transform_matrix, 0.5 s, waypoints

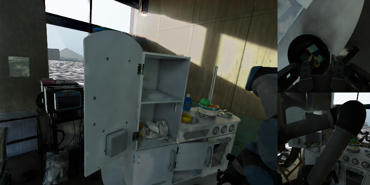R 319 -242 174, 27 2 -96, -84 -47 -25, 38. Camera 143 510 780, 78 -59 -21, -59 -80 8
matrix: 0.460 -0.845 0.273 0.319 -0.880 -0.474 0.017 -0.242 0.116 -0.248 -0.962 0.174; gripper: 0.038

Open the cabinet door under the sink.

matrix: 0.851 -0.426 0.306 0.404 -0.399 -0.905 -0.148 -0.262 0.340 0.004 -0.940 0.363
